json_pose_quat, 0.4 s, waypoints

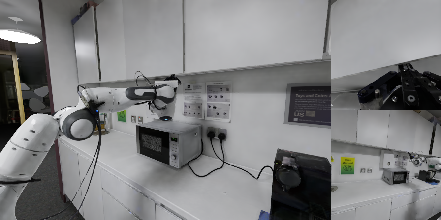R 838 -82 639, 57 28 77, 44 -90 0, 0. Camera 7 -691 533, 77 63 -13, 63 -78 -2
{"arm": {"position": [0.838, -0.082, 0.639], "rotation": [0.212, -0.329, -0.076, -0.917], "gripper": 0.000}}

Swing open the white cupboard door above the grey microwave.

{"arm": {"position": [0.714, -0.059, 0.640], "rotation": [0.282, -0.322, -0.103, -0.898]}}
